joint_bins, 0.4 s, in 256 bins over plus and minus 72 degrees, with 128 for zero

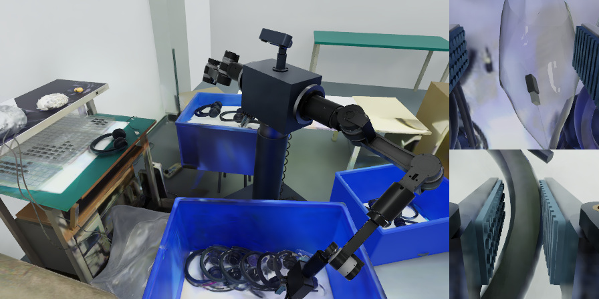R joints -158 15 -96 73 -105 -35, -139 -403 -94, 67 16 -72, 23 -97 0, 18. L joints 44 5 -89 73 -31 49, 383 506 -289, 28 -21 -94, 61 79 1, 57. Camera 852 823 775, -47 -68 -56, -83 56 0

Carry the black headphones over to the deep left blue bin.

119 106 114 114 116 119 0 122 112 114 127 122 129 177
